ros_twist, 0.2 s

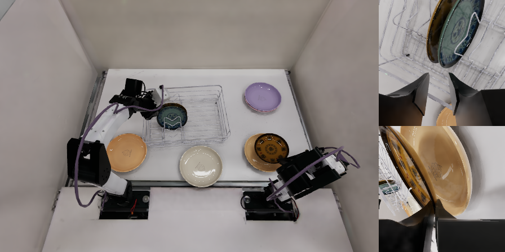R 159 -377 68, 65 36 -68, -56 -37 -74, 4. L 362 192 154, 46 -49 -74, -84 -50 -19, 29. Camera -170 26 940, 50 1 -87, 1 -100 0

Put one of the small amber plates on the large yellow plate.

right_twist: {linear: {x: 0.002, y: -0.001, z: 0.002}, angular: {x: 0.00, y: 0.00, z: 0.00}}
right_gripper: {position: 0.000}
left_twist: {linear: {x: -0.002, y: 0.001, z: 0.000}, angular: {x: -0.02, y: 0.01, z: -0.01}}
left_gripper: {position: 0.029}
